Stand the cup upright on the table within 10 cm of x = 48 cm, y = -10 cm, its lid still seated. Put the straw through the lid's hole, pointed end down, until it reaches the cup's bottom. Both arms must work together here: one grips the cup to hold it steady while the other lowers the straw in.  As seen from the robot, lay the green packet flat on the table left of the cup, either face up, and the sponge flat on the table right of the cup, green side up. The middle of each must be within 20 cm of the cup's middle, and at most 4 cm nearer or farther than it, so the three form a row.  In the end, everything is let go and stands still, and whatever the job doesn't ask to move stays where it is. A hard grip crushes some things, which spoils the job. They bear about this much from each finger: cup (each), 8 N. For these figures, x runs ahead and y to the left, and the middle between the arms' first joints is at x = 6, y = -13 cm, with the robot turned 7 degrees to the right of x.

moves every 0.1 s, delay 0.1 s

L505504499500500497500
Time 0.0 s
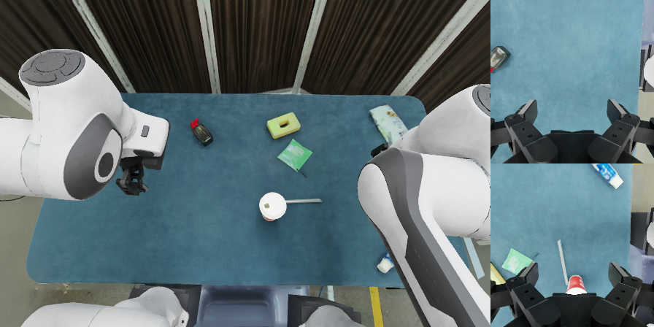C567 R570645296499600500489500401085e558560178 L444644305499600500492500400085e433560187

L510509499500500494500
L524521497499500486500
L534530496499499481500
L544539496499499476500
L547542496499499474500
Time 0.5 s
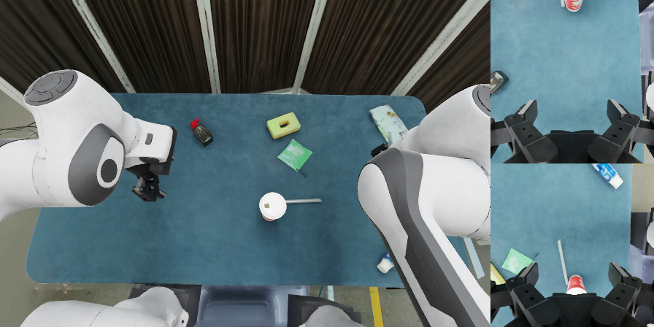C567 R570645296499600500489500401085e558560178 L455653304522598498493500400085e429559191

L549542496499499472500
L549542497499499472500
L550541497499499472500
L549542497499499473500
L548541499499498473500
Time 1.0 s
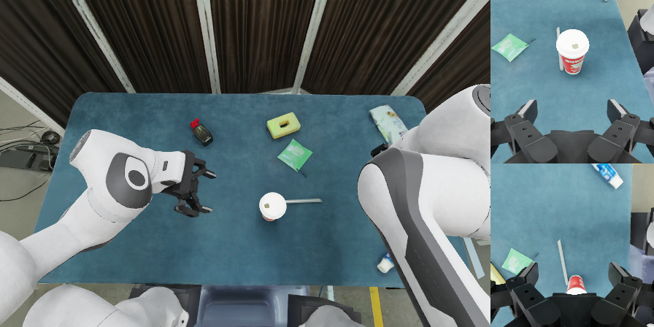C567 R570645296499600500489500401085e558560178 L481675300566575496494500400085e424555212

L549541500499498472500
L545538501500498474500e574511589
L540537502501498478500e578525582
L527523501500499485500
L515511502500500491500
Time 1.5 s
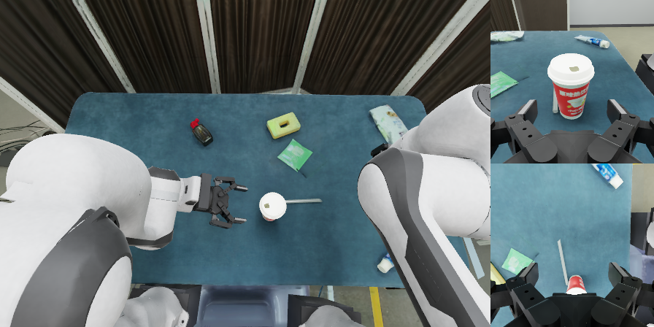C567 R570645296499600500489500401085e558560178 L503694297592539496496499400085e448558252

L504501503501499496500
hold
hold
hold
hold
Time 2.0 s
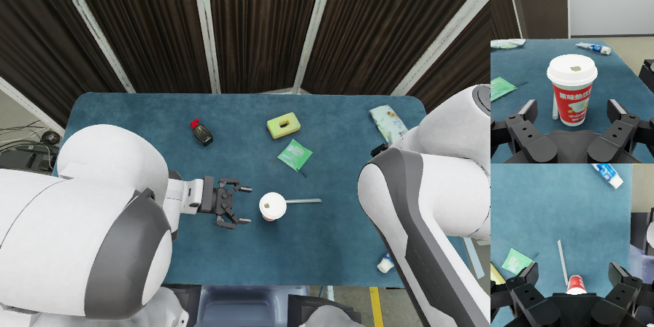C567 R570645296499600500489500401085e558560178 L505696298594534497497500400085e455562258

hold
L504501499500499500500
L508502499500497500500
L516506497500495500500
L522508497500494500500
L527511497500496501500
L528513500500498501500
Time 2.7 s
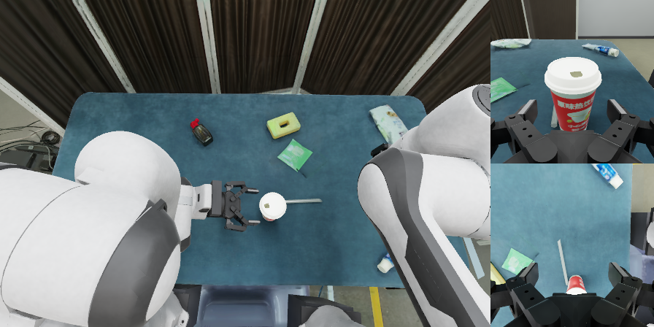C567 R570645296499600500489500401085e558560178 L512698297594534504504500400085e458563257

L525511502
L521510503
L515507502
L511505502
L506503501
